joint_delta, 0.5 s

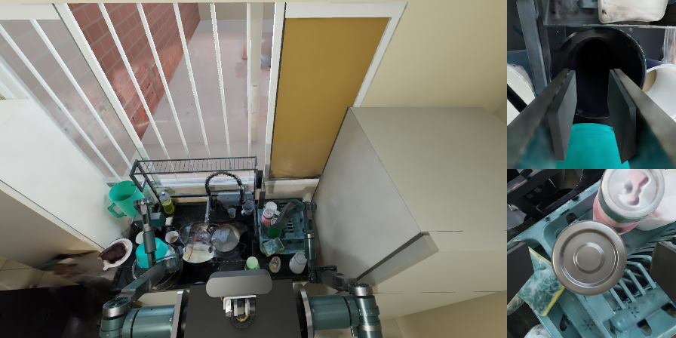R joints -70 92 91 -102 17 108 -49, 514 -208 357, 22 31 -92, 83 -56 1, 80. L joints -123 -92 76 -80 7 114 13, 518 532 311, -2 -5 -100, 1 -100 5, 20. Camera -73 -21 1544, 65 -4 -76, -6 -100 1

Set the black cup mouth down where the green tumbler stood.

L520498495523496458500499
